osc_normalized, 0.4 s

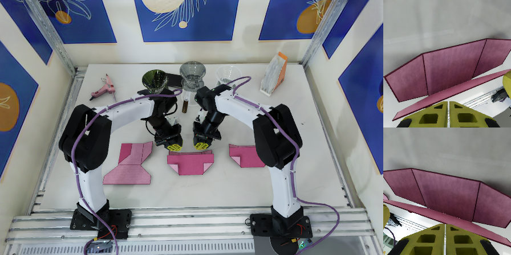R 261 -22 66, -37 36 -86, -3 -93 -37, 0. L 254 52 69, -30 -46 -84, 13 -89 44, 0. Camera -124 -14 851, 52 2 -86, 3 -100 -1

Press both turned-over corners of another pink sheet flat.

[0.012, 0.106, 0.051, 0.225, -0.238, -0.085, 1.00, -0.079, 0.061, 0.043, 0.122, -0.235, 0.050, 1.00]
